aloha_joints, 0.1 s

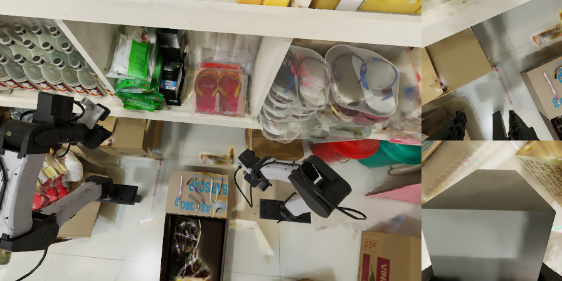R joints 46 95 27 -23 7 -5, 146 -254 276, 8 -10 -99, 76 -64 13, 46. L joints -6 55 76 -84 8 16, 181 327 599, 41 -19 -89, -42 -91 0, 35. Camera -47 -48 1233, 35 2 -94, 10 -100 1
[-0.111, 0.965, 1.318, -1.469, 0.148, 0.280, 0.37, 0.794, 1.653, 0.468, -0.396, 0.116, -0.081, 0.49]

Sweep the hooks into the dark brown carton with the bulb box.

[-0.111, 0.965, 1.318, -1.469, 0.148, 0.280, 0.39, 1.041, 1.812, 0.711, -0.383, 0.147, -0.132, 0.01]
